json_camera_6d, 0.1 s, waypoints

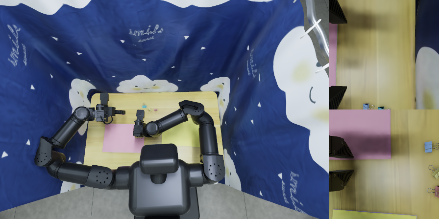R -138 179 1213, 1 30 95, 100 1 -1, 23. L -343 26 1202, 1 9 100, 100 0 -1, 108. Camera 1273, -1 -29 -96
{"right": {"position": [-0.138, 0.179, 1.213], "rotation": [0.017, -0.955, 0.297, 1.000, 0.014, -0.010], "gripper": 0.023}, "left": {"position": [-0.343, 0.026, 1.202], "rotation": [0.002, -0.996, 0.089, 1.000, 0.001, -0.015], "gripper": 0.108}}

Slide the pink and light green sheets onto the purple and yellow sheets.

{"right": {"position": [-0.151, 0.188, 1.214], "rotation": [0.017, -0.955, 0.297, 1.000, 0.013, -0.013], "gripper": 0.022}, "left": {"position": [-0.343, 0.026, 1.202], "rotation": [-0.005, -0.996, 0.085, 1.000, -0.006, -0.013], "gripper": 0.108}}
